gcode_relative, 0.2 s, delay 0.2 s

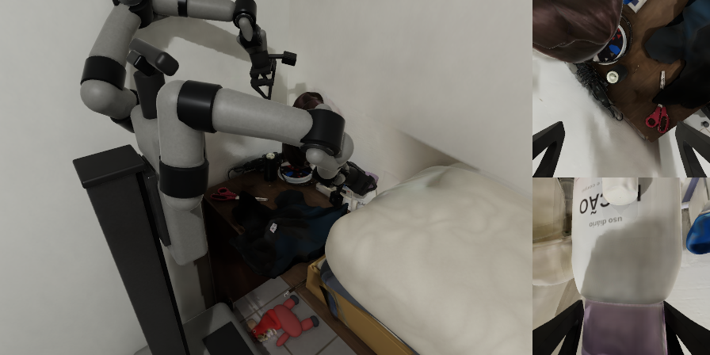R 567 -177 162, 85 -13 -51, 16 99 1, 59. L 399 146 414, 30 -2 -95, -66 -73 -19, 89. Camera -196 -680 763, 48 67 -56, 82 -58 0

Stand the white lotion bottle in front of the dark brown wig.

T1 G91 G1 X0.0 Y0.0 Z0.0 A0.0 B0.0 C0.0 S44.6
